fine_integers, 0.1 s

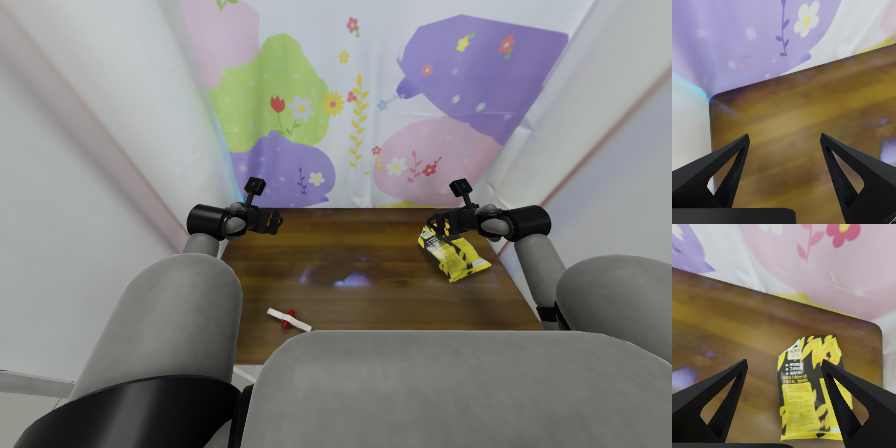R 532 -273 177, 70 24 -68, 33 -94 1, 89. L 533 270 177, 70 -23 -67, -31 -95 0, 88. Base. Camera 67 61 638, 69 -1 -72, 0 -100 1
53220,-27257,17665,-27258,-4659,-11967,8922,53284,26959,17730,27241,-4317,12072,8835,0,0,0

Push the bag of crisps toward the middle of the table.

53002,-28920,15896,-27072,-6239,-10936,8920,53275,26969,17717,27242,-4303,12068,8835,0,0,0
